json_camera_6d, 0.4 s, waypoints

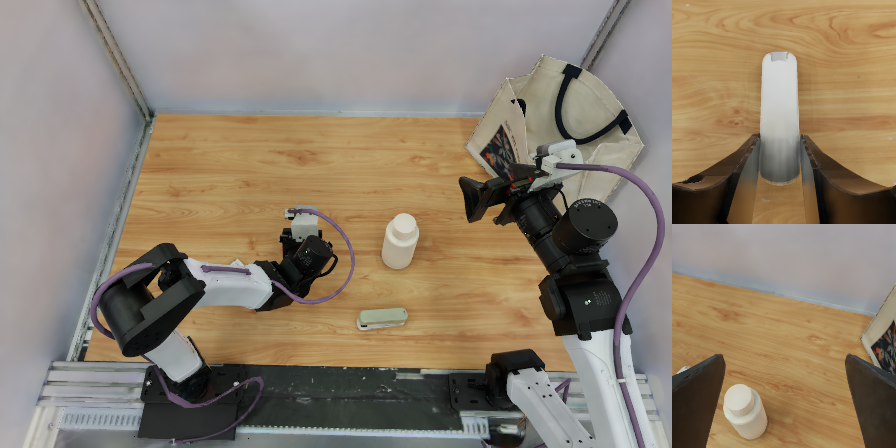R 251 -79 733, -34 -81 48, 94 -27 21, 92. L -70 56 1026, 4 -48 88, 100 4 -2, 29. Camera 970, -1 -50 -86
{"right": {"position": [0.251, -0.079, 0.733], "rotation": [0.037, -0.525, -0.851, 0.941, -0.267, 0.206], "gripper": 0.092}, "left": {"position": [-0.070, 0.056, 1.026], "rotation": [0.029, -0.875, -0.483, 0.999, 0.044, -0.021], "gripper": 0.029}}

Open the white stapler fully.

{"right": {"position": [0.251, -0.080, 0.733], "rotation": [0.037, -0.524, -0.851, 0.941, -0.267, 0.205], "gripper": 0.092}, "left": {"position": [-0.070, 0.051, 1.022], "rotation": [0.035, -0.916, -0.400, 0.999, 0.048, -0.021], "gripper": 0.017}}
